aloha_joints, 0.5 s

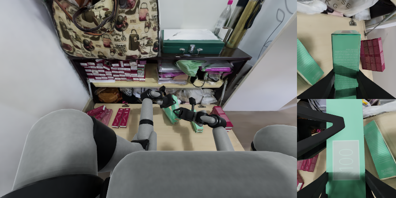R joints 24 17 8 -128 46 59 -9, 484 -125 160, 64 56 -52, 16 -76 -63, 43. L joints 5 -22 -6 -94 21 74 -8, 548 -111 180, 33 -76 -56, -16 -63 76, 24. Torso joints 11. Base. Camera 65 61 718, 70 0 -72, 0 -100 0
[0.085, -0.380, -0.102, -1.643, 0.367, 1.288, -0.133, 0.27, 0.422, 0.299, 0.141, -2.229, 0.807, 1.026, -0.149, 0.47, 0.011, 0.000, 0.000, 0.000]

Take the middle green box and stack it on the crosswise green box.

[0.080, -0.373, -0.102, -1.659, 0.377, 1.305, -0.133, 0.58, 0.419, 0.298, 0.141, -2.227, 0.806, 1.026, -0.149, 0.41, 0.011, 0.000, 0.000, 0.000]
